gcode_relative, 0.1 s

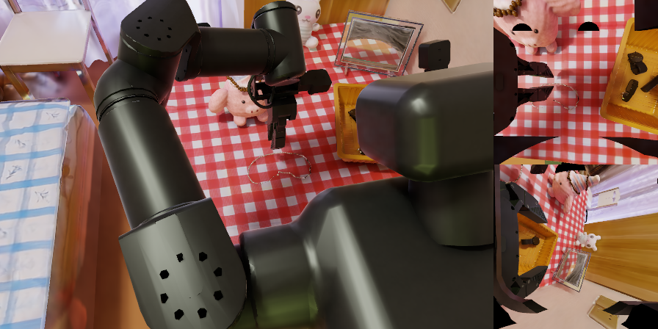R 484 -243 151, 82 10 -56, 14 -99 2, 108. L 439 30 51, 1 1 -100, -100 -1 -1, 24. Camera -88 208 807, 53 -10 -84, -19 -98 1

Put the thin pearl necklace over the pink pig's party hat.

T2 G91 G1 X-0.6 Y-0.4 Z-8.0 A0.1 B0.1 C0.0 S24.2
